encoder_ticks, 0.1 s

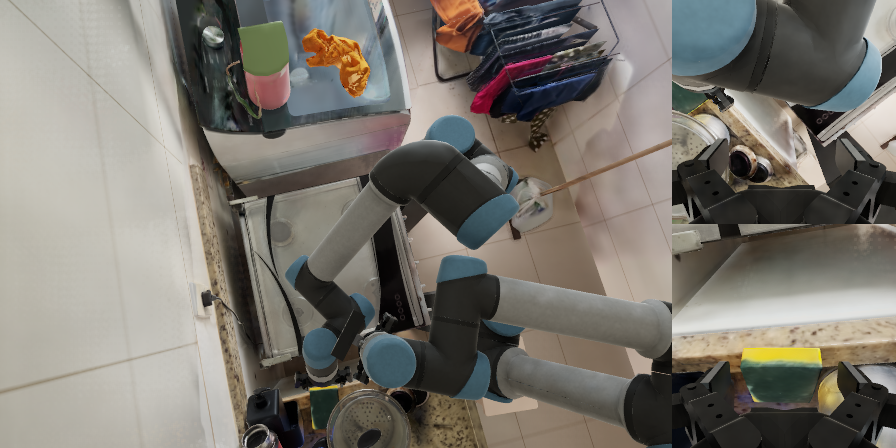R joints -148 -57 99 -150 -73 133, 471 318 73, 9 41 -91, -99 14 -3, 85. L joints -204 -116 115 -89 -90 17, 335 226 313, 0 0 -100, -66 -75 0, 85. Camera 396 131 1273, -5 -19 -98, -97 23 0
370,1399,3172,341,1222,3562,85,-277,732,3358,1031,1024,2243,85

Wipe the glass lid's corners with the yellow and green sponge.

330,1304,3221,397,1233,3524,85,-277,732,3358,1031,1024,2243,85
